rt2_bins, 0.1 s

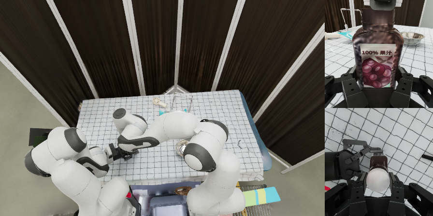R 373 187 176, 0 -1 -100, 46 -89 1, 38. L 376 189 66, 45 -85 -26, -88 -47 1, 60. Camera -112 -28 1234, 57 0 -82, -2 -100 -2

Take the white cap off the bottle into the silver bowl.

0 128 128 128 128 128 128 254 129 128 128 128 128 129 193
